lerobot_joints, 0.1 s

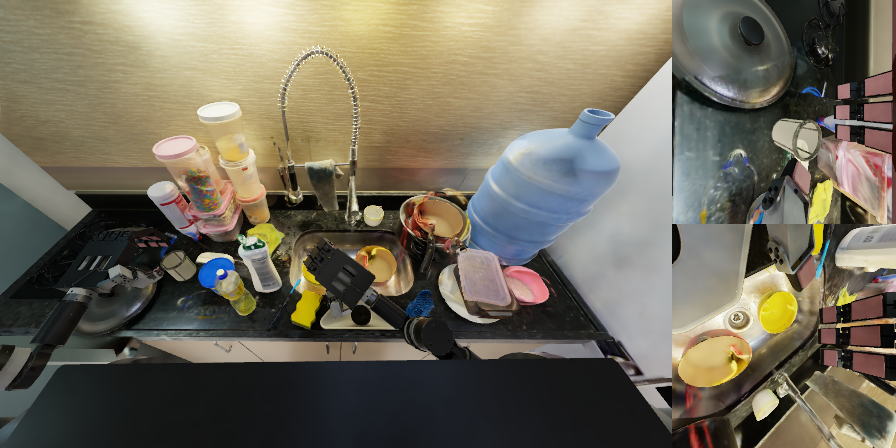R joints 116 -87 -141 -91 -81 -1 71, 468 31 76, 5 84 -54, 96 10 25, 59, tips -25 91 162, -22 151 177, -28 174 154, -25 193 126. L joints 108 44 74 112 14 -6 119, 480 564 126, 54 -78 -31, -75 -62 24, 87, tips -26 -96 160, 3 -186 191, -4 -210 167, -4 -228 136. Torso joints 12. Base. Camera 110 2 724, 67 -1 -75, -1 -100 0
{"right_j1.pos": 116.5, "right_j2.pos": -86.9, "right_j3.pos": -140.9, "right_j4.pos": -90.8, "right_j5.pos": -80.6, "right_j6.pos": -1.1, "right_j7.pos": 71.3, "right_grip.pos": 50, "right_thumb_x.pos": -24.5, "right_thumb_y.pos": 91.2, "right_thumb_z.pos": 161.9, "right_index_x.pos": -22.4, "right_index_y.pos": 151.3, "right_index_z.pos": 177.4, "right_middle_x.pos": -27.6, "right_middle_y.pos": 174.0, "right_middle_z.pos": 153.7, "right_ring_x.pos": -24.7, "right_ring_y.pos": 192.9, "right_ring_z.pos": 126.0, "left_j1.pos": 107.6, "left_j2.pos": 44.4, "left_j3.pos": 74.1, "left_j4.pos": 111.9, "left_j5.pos": 13.6, "left_j6.pos": -6.1, "left_j7.pos": 118.6, "left_grip.pos": 71, "left_thumb_x.pos": -26.0, "left_thumb_y.pos": -96.2, "left_thumb_z.pos": 159.9, "left_index_x.pos": 2.5, "left_index_y.pos": -186.3, "left_index_z.pos": 191.3, "left_middle_x.pos": -3.6, "left_middle_y.pos": -210.3, "left_middle_z.pos": 166.7, "left_ring_x.pos": -4.5, "left_ring_y.pos": -227.7, "left_ring_z.pos": 136.3, "t1.pos": 12.1, "forward.pos": 0.0, "left.pos": 0.0, "turn_left.pos": 0.0}

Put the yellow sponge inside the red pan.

{"right_j1.pos": 111.8, "right_j2.pos": -91.3, "right_j3.pos": -129.4, "right_j4.pos": -92.8, "right_j5.pos": -100.1, "right_j6.pos": -24.6, "right_j7.pos": 86.6, "right_grip.pos": 59, "right_thumb_x.pos": -25.6, "right_thumb_y.pos": 90.6, "right_thumb_z.pos": 162.6, "right_index_x.pos": -16.7, "right_index_y.pos": 159.8, "right_index_z.pos": 185.0, "right_middle_x.pos": -22.2, "right_middle_y.pos": 183.3, "right_middle_z.pos": 161.3, "right_ring_x.pos": -19.4, "right_ring_y.pos": 202.2, "right_ring_z.pos": 133.0, "left_j1.pos": 107.6, "left_j2.pos": 44.4, "left_j3.pos": 74.1, "left_j4.pos": 111.9, "left_j5.pos": 13.6, "left_j6.pos": -6.1, "left_j7.pos": 118.6, "left_grip.pos": 71, "left_thumb_x.pos": -25.9, "left_thumb_y.pos": -96.3, "left_thumb_z.pos": 159.9, "left_index_x.pos": 3.0, "left_index_y.pos": -186.7, "left_index_z.pos": 191.5, "left_middle_x.pos": -3.2, "left_middle_y.pos": -210.6, "left_middle_z.pos": 166.9, "left_ring_x.pos": -4.1, "left_ring_y.pos": -228.0, "left_ring_z.pos": 136.5, "t1.pos": 12.1, "forward.pos": 0.0, "left.pos": 0.0, "turn_left.pos": -0.1}
